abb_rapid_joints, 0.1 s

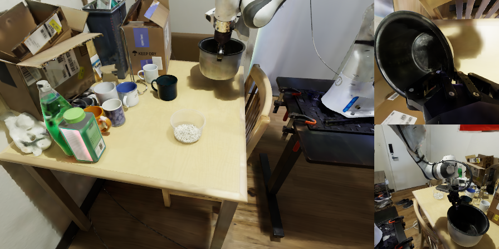R joints -8 13 -2 -128 -32 140 16, 532 -153 173, 0 -35 -94, 3 94 -34, 16. Camera 577 784 590, 9 -73 -68, -99 -12 0
MoveAbsJ [-8.4,12.7,-2.0,-128.4,-31.8,140.2,15.9], vmax, fine, tool0;
g_MoveTo 16.2;

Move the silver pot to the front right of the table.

MoveAbsJ [-8.7,18.3,-2.4,-123.8,-30.6,139.2,18.8], vmax, fine, tool0;
g_MoveTo 0.3;
